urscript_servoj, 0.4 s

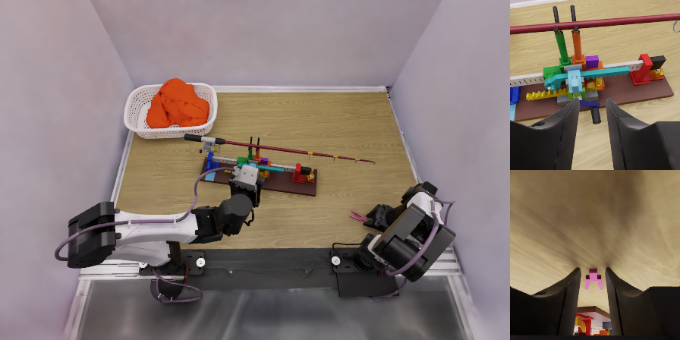R joints -45 68 27 -50 -7 75, 132 -354 12, 8 11 -99, -87 49 -1, 28. L joints -74 66 28 22 -53 -15, 212 44 176, 93 -34 -16, -34 -94 4, 31. Camera -183 49 938, 49 -1 -87, -1 -100 1
servoj([-0.7846, 1.1781, 0.4637, -0.8767, -0.1286, 1.3048]) # right
rq_move(173) # right
servoj([-1.2955, 1.1474, 0.4863, 0.3829, -0.9253, -0.2678]) # left
rq_move(163) # left

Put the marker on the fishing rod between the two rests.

rq_move(171) # right
servoj([-1.2851, 1.1555, 0.4687, 0.4015, -0.9306, -0.2265]) # left
rq_move(161) # left
